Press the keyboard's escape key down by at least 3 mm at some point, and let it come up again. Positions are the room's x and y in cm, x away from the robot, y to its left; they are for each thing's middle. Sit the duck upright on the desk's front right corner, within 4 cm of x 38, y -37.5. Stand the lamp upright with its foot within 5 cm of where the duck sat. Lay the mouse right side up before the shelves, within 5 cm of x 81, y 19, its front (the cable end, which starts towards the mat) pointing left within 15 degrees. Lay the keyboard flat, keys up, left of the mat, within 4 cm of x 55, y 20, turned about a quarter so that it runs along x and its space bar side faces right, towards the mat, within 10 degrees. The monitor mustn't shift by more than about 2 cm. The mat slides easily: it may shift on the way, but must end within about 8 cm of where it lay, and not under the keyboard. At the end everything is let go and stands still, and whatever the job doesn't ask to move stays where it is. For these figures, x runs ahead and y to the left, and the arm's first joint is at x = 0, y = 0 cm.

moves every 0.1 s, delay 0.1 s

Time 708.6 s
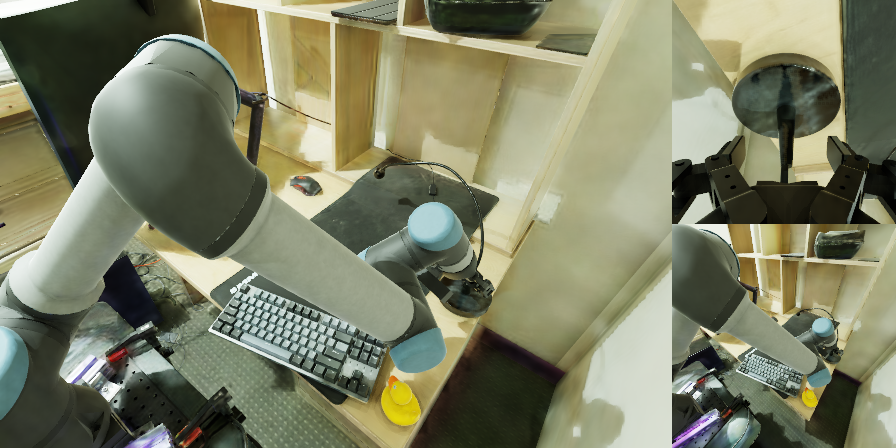C541 R573649373548582532445500584072

R492488495500500500509
R493488495
R493488496500500500508
R493489496
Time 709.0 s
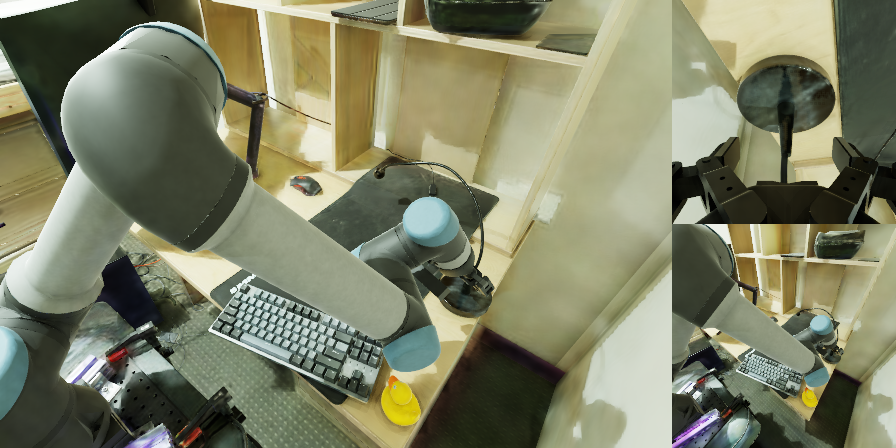C541 R571645372548582532445500584081

R495493497
R497497498
R498499499
R498499499
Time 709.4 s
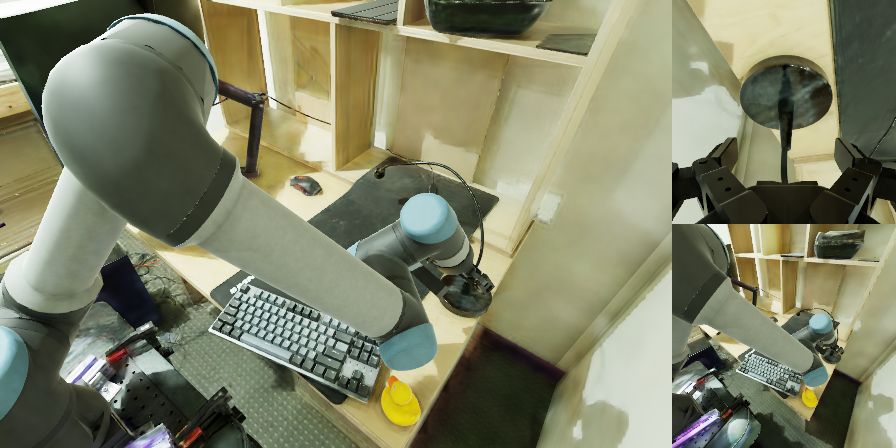C541 R570643371548582532445500584085

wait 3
R500500500499500500500
R499501499498498500500
R497502497496496500500
R494503496494493500500
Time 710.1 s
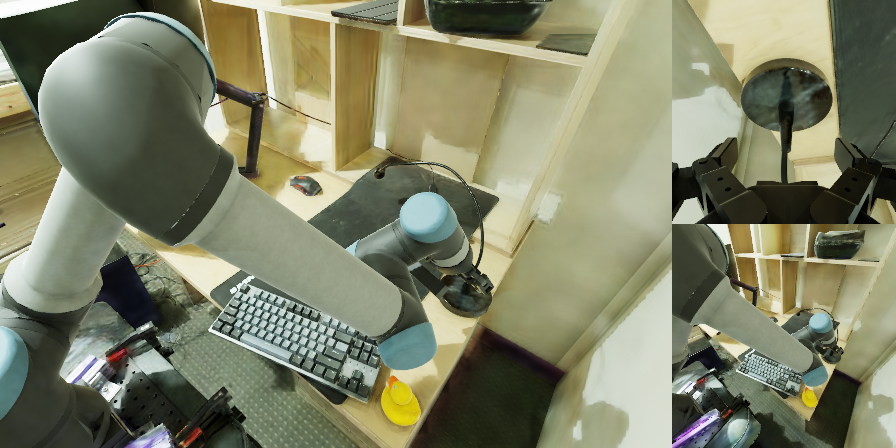C541 R569643371548582531444501583085

R492504495492491500500
R490505494490489500500
R489505492488487500500
R487506491487484500500
